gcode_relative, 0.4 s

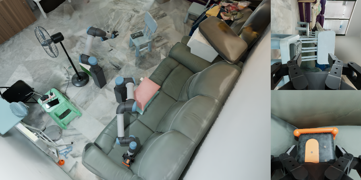R -675 -963 458, -57 -13 -81, -21 98 -2, 85. L 759 502 428, 92 -40 0, 0 0 100, 59. Camera -780 -1187 2771, 34 29 -89, 64 -77 0

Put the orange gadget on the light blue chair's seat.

T1 G91 G1 X0.0 Y0.2 Z-0.2 A0.0 B0.0 C0.0 S45.0
T2 G91 G1 X0.0 Y0.0 Z0.0 A0.0 B0.0 C0.0 S59.1
